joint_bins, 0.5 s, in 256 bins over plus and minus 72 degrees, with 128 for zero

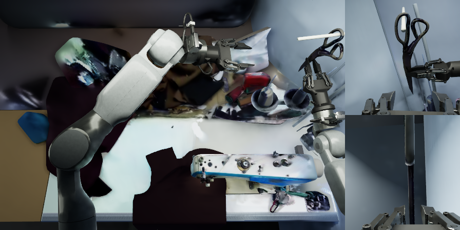R joints 35 7 -76 86 92 20 -3, 707 -494 535, 98 13 17, 13 -99 0, 23. L joints 130 85 -114 -45 -80 15 46, 646 -244 636, 18 -93 -32, -96 -10 -24, 56. Camera 153 -5 1297, 40 0 -91, 1 -100 0

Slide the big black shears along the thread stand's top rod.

128 128 128 128 128 128 128 82 128 128 128 128 128 128 128 159
